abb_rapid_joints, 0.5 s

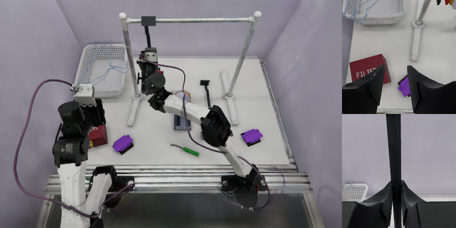R joints 54 136 120 50 50 -27, 475 120 357, 94 0 35, 0 -100 0, 12. L joints 6 38 61 -49 4 3, 219 317 294, 90 1 -43, 1 -100 0, 39. Camera -177 35 956, 50 0 -87, 0 -100 0
T_ROB_R: MoveAbsJ [54.0,135.7,119.7,49.6,49.5,-27.3], vmax, fine, tool0;
T_ROB_R: g_MoveTo 12.5;
T_ROB_L: MoveAbsJ [5.7,37.6,61.2,-48.6,4.4,2.6], vmax, fine, tool0;
T_ROB_L: g_MoveTo 38.7;

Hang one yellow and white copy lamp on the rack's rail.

T_ROB_R: MoveAbsJ [53.9,136.2,120.0,49.3,50.1,-27.0], vmax, fine, tool0;
T_ROB_R: g_MoveTo 0.0;
T_ROB_L: g_MoveTo 39.5;
